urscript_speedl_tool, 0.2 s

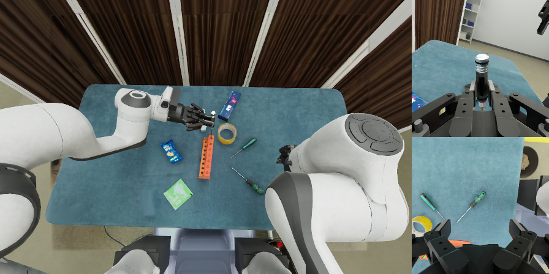R 225 555 76, 1 100 -4, 1 -4 -100, 85. L 10 647 303, 95 26 -14, -6 -30 -95, 16. Camera 848, 0 94 34, 100 0 0

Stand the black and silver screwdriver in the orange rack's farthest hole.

speedl(in_tool([0.000, 0.000, 0.000, 0.00, 0.00, 0.00]), a=5) # right
rq_move(0) # right
speedl(in_tool([-0.078, 0.005, 0.019, 0.00, 0.00, 0.00]), a=5) # left
rq_move(255) # left
